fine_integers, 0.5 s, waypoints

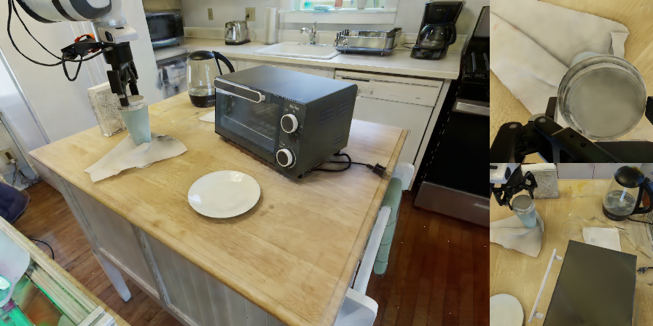R 483 156 154, 0 0 -100, 82 57 0, 88. Camera 24 -564 413, 70 47 -54, 54 -84 -4
48327,15611,15422,-14517,-27808,12,8812

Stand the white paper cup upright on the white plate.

48578,15743,15618,-14510,-27806,0,8837
